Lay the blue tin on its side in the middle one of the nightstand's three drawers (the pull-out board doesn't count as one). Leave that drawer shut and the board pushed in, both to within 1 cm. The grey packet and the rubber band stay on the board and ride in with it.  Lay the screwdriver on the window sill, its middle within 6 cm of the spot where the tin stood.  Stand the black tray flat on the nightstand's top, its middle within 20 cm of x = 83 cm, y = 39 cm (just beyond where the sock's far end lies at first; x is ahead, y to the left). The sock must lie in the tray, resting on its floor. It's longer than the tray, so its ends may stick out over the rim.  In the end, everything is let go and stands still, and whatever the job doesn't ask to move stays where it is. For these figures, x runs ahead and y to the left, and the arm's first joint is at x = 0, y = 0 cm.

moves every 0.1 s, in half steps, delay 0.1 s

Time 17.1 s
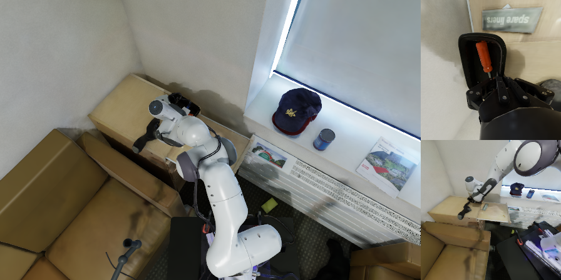C563 R443834458512590542446541426008e491721343

R487526510
R488528508
R489526505
R493522503
R493520503
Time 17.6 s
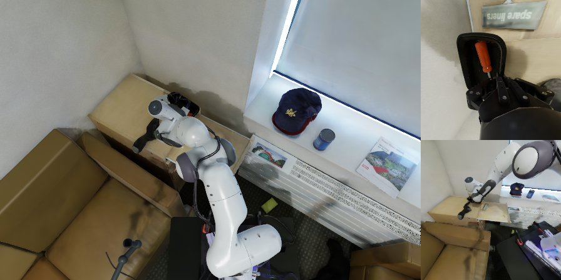C563 R442835460512590543446542427008e490724344

R494520501
R494520501
R496516500
R497510499
hold
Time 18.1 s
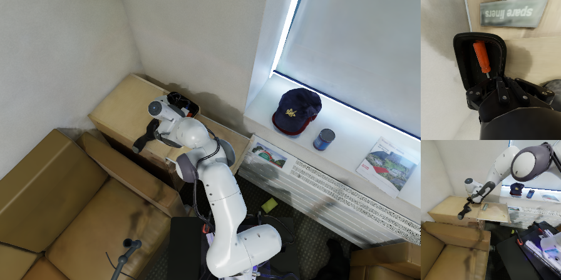C563 R442837460512590542446542427009e490726344

hold
hold
hold
R501500497498498501518
R501500497498498501518
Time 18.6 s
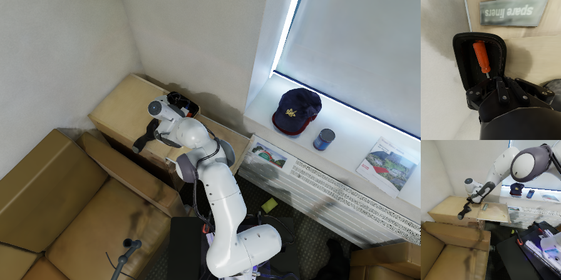C563 R441837460512590542446541427009e490727344

R501500497498500501518
R502496499499500503510
R502486504
R503484505
R502486504
